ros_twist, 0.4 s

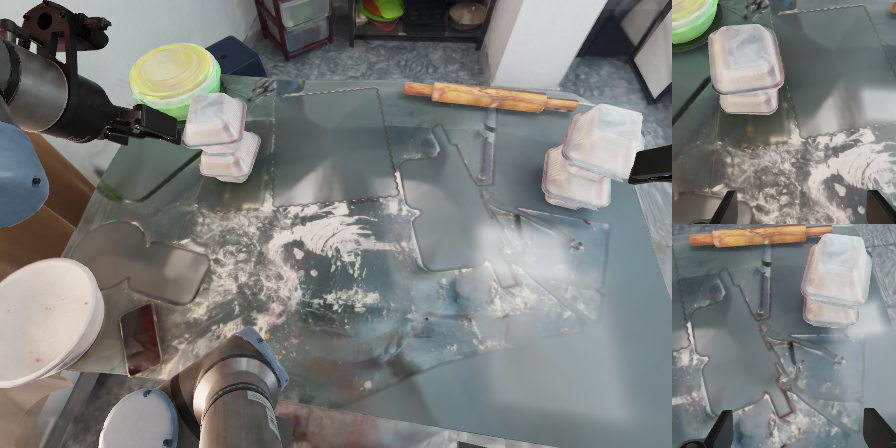R 379 -343 426, 51 2 -86, -6 -100 -6, 88. L 380 340 406, 49 -5 -87, 5 -100 8, 87. Camera 65 -25 781, 49 15 -86, 19 -98 -6

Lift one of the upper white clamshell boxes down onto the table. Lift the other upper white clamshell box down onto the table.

right_twist: {linear: {x: 0.029, y: -0.015, z: -0.040}, angular: {x: 0.20, y: -0.14, z: -0.24}}
right_gripper: {position: 0.088}
left_twist: {linear: {x: 0.023, y: 0.009, z: -0.038}, angular: {x: -0.21, y: -0.12, z: 0.24}}
left_gripper: {position: 0.087}
